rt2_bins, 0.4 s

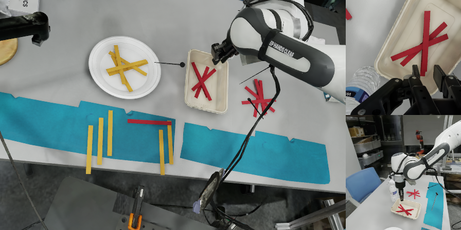R 675 12 130, 0 0 -100, -64 77 1, 27. Camera 53 246 865, 45 -17 -88, 27 -91 31

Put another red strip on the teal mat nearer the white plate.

0 106 121 105 128 128 128 178
